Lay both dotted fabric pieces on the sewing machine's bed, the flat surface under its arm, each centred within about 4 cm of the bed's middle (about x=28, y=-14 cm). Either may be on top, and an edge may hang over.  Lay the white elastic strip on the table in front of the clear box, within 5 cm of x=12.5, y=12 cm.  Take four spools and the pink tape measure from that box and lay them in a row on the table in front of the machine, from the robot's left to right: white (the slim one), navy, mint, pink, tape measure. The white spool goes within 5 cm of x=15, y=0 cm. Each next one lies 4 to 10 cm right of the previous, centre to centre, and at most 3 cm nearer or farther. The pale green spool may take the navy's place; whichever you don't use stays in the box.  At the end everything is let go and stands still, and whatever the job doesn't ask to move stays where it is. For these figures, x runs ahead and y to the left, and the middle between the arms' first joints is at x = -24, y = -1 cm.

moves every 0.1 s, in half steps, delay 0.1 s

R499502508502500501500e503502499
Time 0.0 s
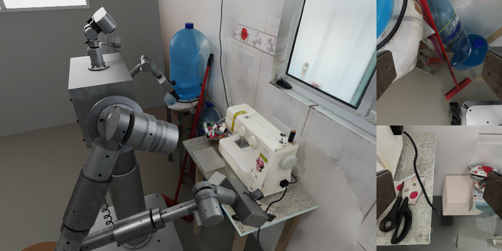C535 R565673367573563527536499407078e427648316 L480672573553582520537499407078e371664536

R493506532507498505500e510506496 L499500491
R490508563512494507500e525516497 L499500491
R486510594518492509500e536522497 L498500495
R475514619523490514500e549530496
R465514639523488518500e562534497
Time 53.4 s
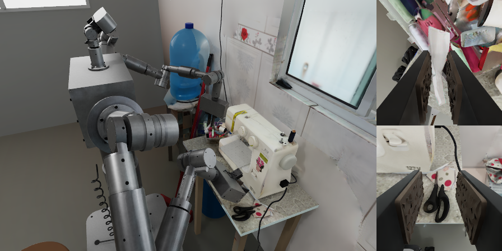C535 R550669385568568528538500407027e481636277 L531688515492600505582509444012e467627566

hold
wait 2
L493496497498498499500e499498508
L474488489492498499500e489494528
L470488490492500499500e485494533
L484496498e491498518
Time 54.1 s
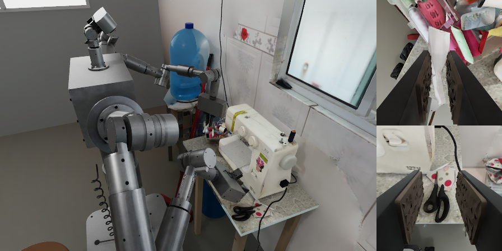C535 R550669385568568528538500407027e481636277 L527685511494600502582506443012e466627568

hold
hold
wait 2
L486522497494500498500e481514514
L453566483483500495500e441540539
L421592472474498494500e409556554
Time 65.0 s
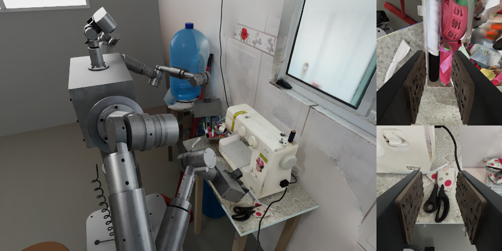C535 R550669385568568528538500407027e481636277 L528692513509600496599492506022e456631577

L500498500
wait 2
L513496495503508499500e513494488
L536484485509526499500e536484469
L540480482510530497500e541482463
L522486488505514498500e521490480
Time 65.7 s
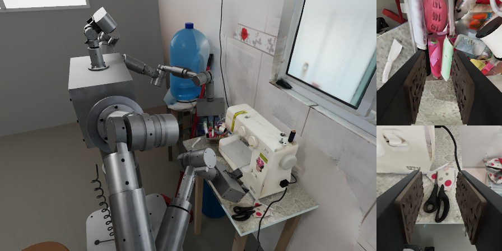C535 R550669385568568528538500407027e481636277 L533688511509600498599491494022e460629574

L505496498
hold
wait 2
L501508498e498504499
L501524498e495508496
L499528497e494510498
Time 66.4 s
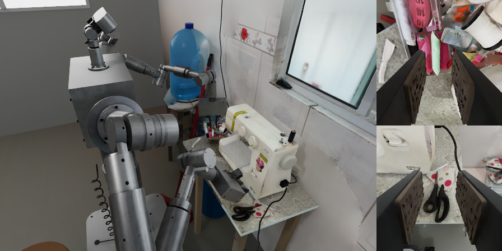C535 R550669385568568528538500407027e481636277 L535687510510599499599490490022e463628571

L499516497e496506498
hold
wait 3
L500504500
L500508500
L498510499
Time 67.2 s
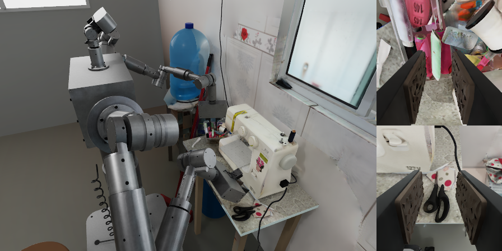C535 R550669385568568528538500407027e481636277 L535691509510599499599490491022e462629571

L498508499
L498508499
L498506499
L500506500
L501506498
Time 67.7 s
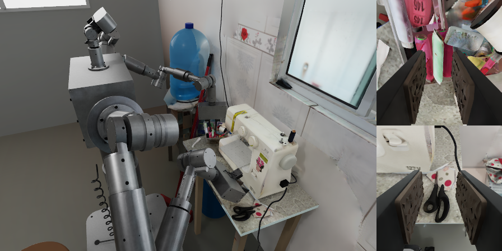C535 R550669385568568528538500407027e481636277 L535693509510599500599490491022e462630571

L501506498
L500504500
L500504500
L500504500
L500506500
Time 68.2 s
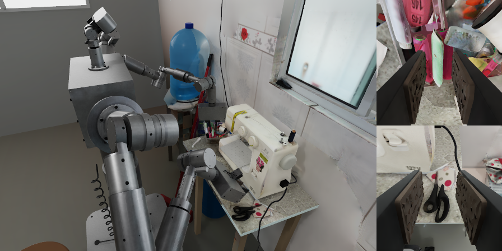C535 R550669385568568528538500407027e481636277 L535695509510599500599490491022e462631570

L500504500
L500504500
L500504500
L500506500
L500506500
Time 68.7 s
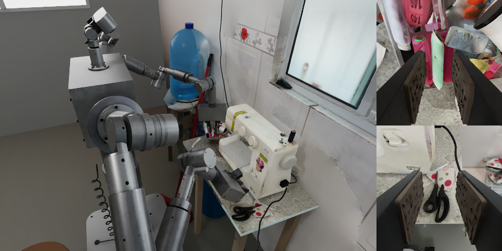C535 R550669385568568528538500407027e481636277 L535696509510599500599490491022e461631570

L500504500
hold
L500502500500500500495
L500502500500500500495
L500500500500500500494
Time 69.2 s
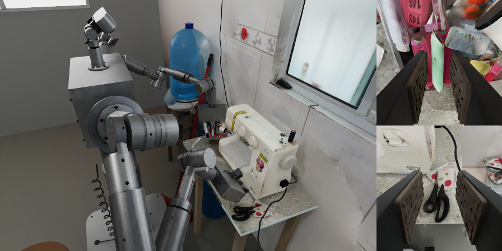C535 R550669385568568528538500407027e481636277 L535697509510599500599490491019e461631570

L500500500500500500494
L500500500500500500494
L500500500500500500495
L500500500500500500495
L500500500500500500495
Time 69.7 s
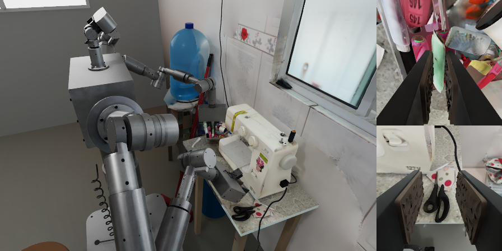C535 R550669385568568528538500407028e481636277 L535697509510600500599490491009e461631570

L500500500500500500495
L500500500500500500495
L500500500500500500495
L500500500500500500507
hold
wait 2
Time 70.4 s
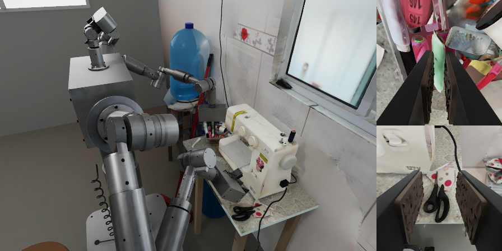C535 R550669385568568528538500407028e481636277 L535697509510600500599490491008e461631570

L501488503
L505476504
L503480503
L497484501497500490500
L493486501498500480500
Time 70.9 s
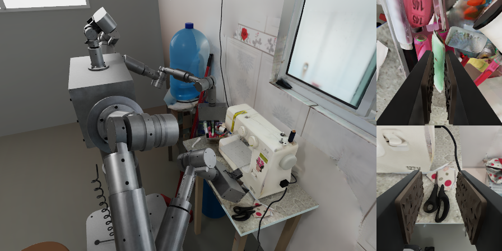C535 R550669385568568528538500407028e481636277 L535694509511599499599489490008e461631571

L486486503498500480500
L480484501499500482500
L484488502499500487500
L488494502499500491500
L492498503
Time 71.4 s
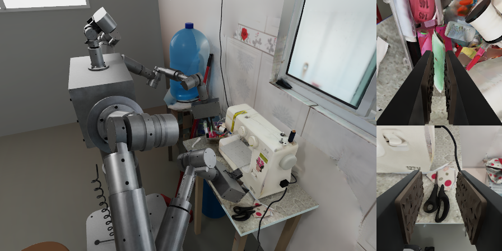C535 R550669385568568528538500407028e481636277 L532689508527596497596473490008e454633577

L493498501500500496500
L494498500
L494498500
L496498500499500497500
L496498500
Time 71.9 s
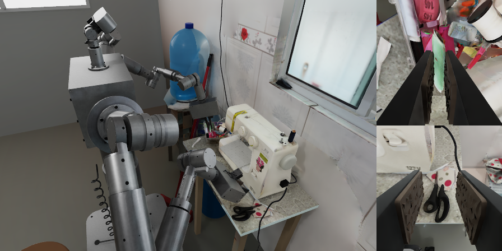C535 R550669385568568528538500407028e481636277 L531689508530595497595470490008e451634579

L495500502501500498500
L496498500502500496500
L496498500
L494498500499498497500
L496498500
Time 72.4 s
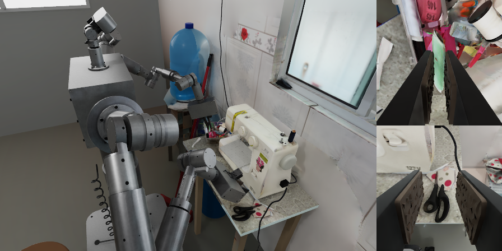C535 R550669385568568528538500407028e481636277 L529688509532595497594467490008e450635580

L496500500499500497500
L496498500
L496500500499500497500
L498500499
L497500501
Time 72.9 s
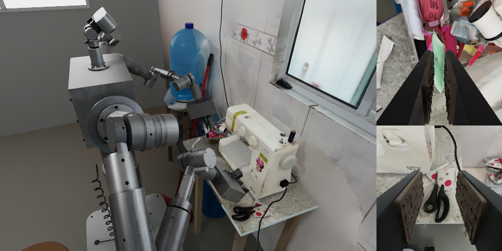C535 R550669385568568528538500407028e481636277 L529688508535594496593465490008e448636581

hold
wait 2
L504510465500506500500e516502483
L512532380495520502500e549506438
L513548287490536504500e580506388
L503550244490544503500e588498359
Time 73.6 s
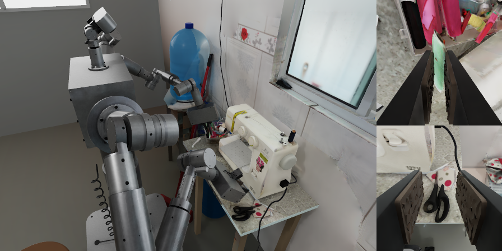C535 R550669385568568528538500407028e481636277 L530693493533594491592466483008e453636574

L487542266494542500500e573490363
L484524344496528498500e545490406
L493506437499510497500e516494461
L501500487
hold
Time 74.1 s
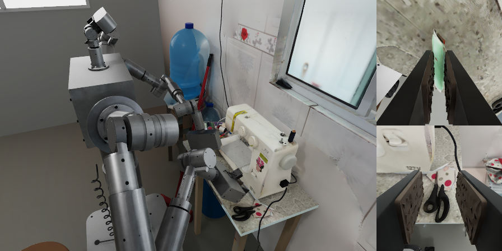C535 R550669385568568528538500407028e481636277 L527701452529594479586465462008e467635549

hold
hold
L498512499
L497522497
L497516497
L498516499
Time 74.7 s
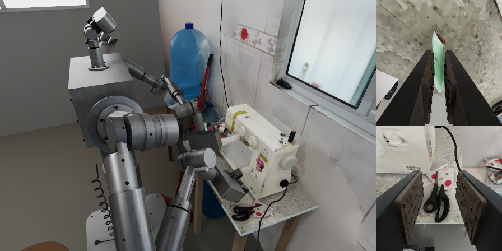C535 R550669385568568528538500407028e481636277 L528702452530593479585464462008e466636549

L500520500
L500516500
L500508500
L500506500
L500504500500502500514
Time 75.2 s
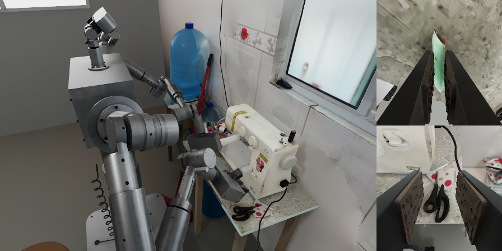C535 R550669385568568528538500407028e481636277 L528706452530593479585464462008e465637549

L500502500500502500512
hold
hold
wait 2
L498492506
L495484511
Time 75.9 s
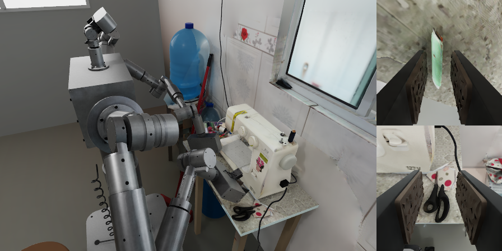C535 R550669385568568528538500407028e481636277 L528706452530593479585464462020e465637549

L496476509
L500474506
L499482502
L497480503
L493476506
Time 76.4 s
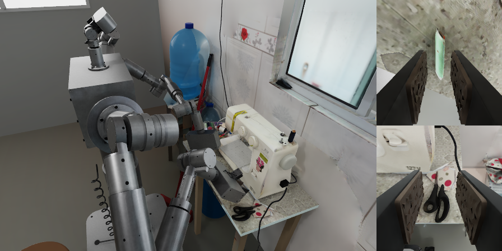C535 R550669385568568528538500407028e481636277 L527702454529593479585465461020e466636551

L497484503
L499496502
hold
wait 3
L490490520502492505500e499498508
L466470562505476515500e497494529
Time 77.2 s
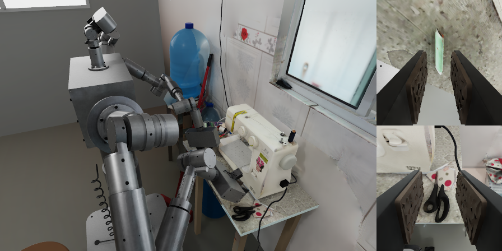C535 R550669385568568528538500407028e481636277 L525699455528594480586466462020e466635553

L449454594508468518500e492488546
L459460580509474515500e493490538
L483482536504490506500e498496516
L497496507
hold
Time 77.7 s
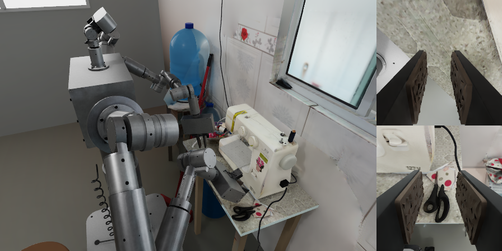C535 R550669385568568528538500407028e481636277 L518690471522597489595476478020e465633560

hold
hold
L524504542504488506500e501496509
L566506639512466518500e497484533
L582502706515452528500e494476552
L556498670508460523500e493480545
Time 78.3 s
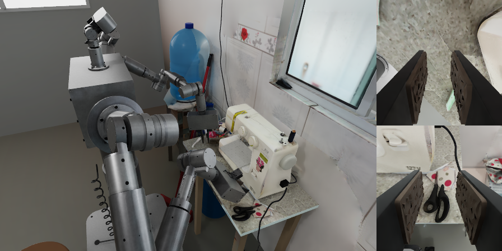C535 R550669385568568528538500407028e481636277 L523692483516599495598484487020e464632563

L520496573503482510500e496490520
L503498514
hold
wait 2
L500508500e498504499
L499524497e495508496
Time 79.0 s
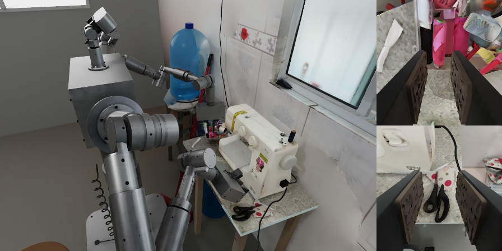C535 R550669385568568528538500407028e481636277 L531692505506600501600493505020e463630569

L499528497e495508496
L498516499e496504498
hold
hold
hold
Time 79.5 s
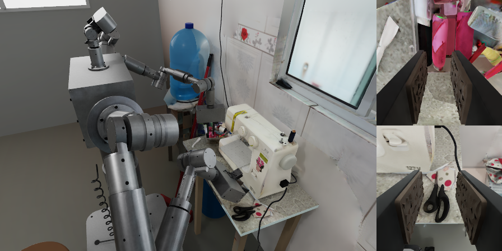C535 R550669385568568528538500407028e481636277 L531695504507600501600493505020e463630568

hold
L500504500
L501510498
L501512498500502500500
L501510498
L501508498
L501506498
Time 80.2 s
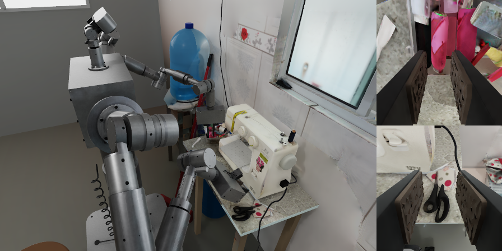C535 R550669385568568528538500407028e481636277 L531697504507600501600493504020e463631568

L500506500
L499506502
L500506500
L500506500
L500506500
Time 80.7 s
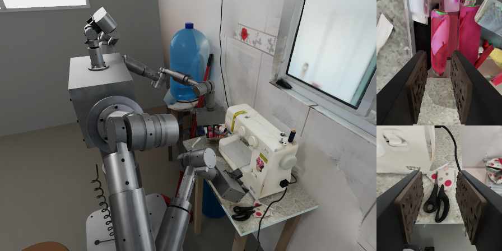C535 R550669385568568528538500407028e481636277 L531699504507600501600493504020e463632567

L500506500
L500504500
L500504500
L500506500
L499506502
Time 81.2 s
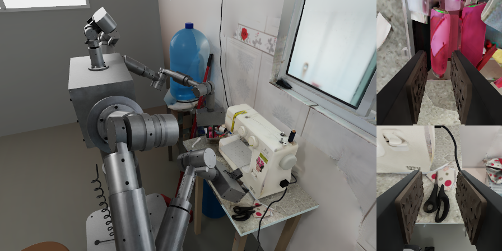C535 R550669385568568528538500407028e481636277 L531699504507600501600493504020e462632567

L500504500
L500504500
L500506500
L502506501
hold
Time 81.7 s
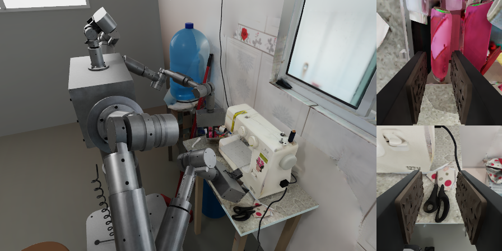C535 R550669385568568528538500407028e481636277 L531701504507600501600493504020e462632567

L500500500500502500495
L500500500500502500495
L500500500500500500494
L500500500500500500494
L499500502499500502495
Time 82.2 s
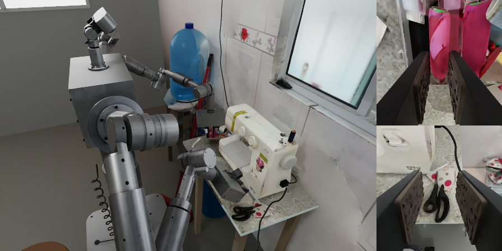C535 R550669385568568528538500407028e481636277 L532701504507600501600493503015e462632567

L500500500499500502495
L500500500500500500495
L500500500500500500507
hold
hold
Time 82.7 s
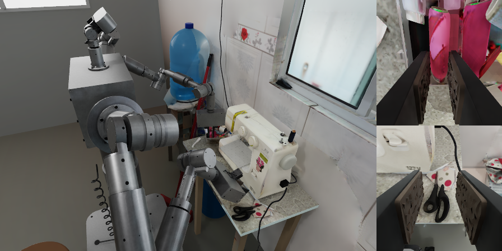C535 R550669385568568528538500407028e481636277 L532701504507600500600493503014e462632567

hold
L501488503
L502476505
L502480505
L501484503501500487500
L497484503501500477500
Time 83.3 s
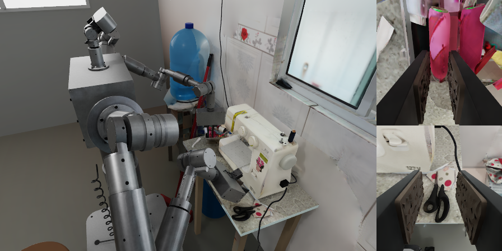C535 R550669385568568528538500407028e481636277 L531698504508600500600492503014e462632568

L488486508501500477500
L483484510500500478500
L484486507500500485500
L488494504501500492500e470528499
L491494501500500494500e474532489
